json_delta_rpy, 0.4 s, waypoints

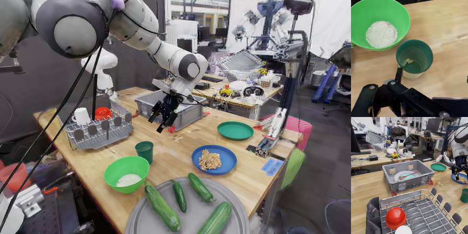R 529 80 147, -68 12 -72, 11 99 6, 88. Camera 235 -523 502, 51 75 -43, 81 -58 -5

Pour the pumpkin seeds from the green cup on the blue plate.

{"arm": {"position": {"x": 21.7, "y": -32.8, "z": -32.3}, "rotation": {"roll": -2.5, "pitch": 5.8, "yaw": -4.5}}}
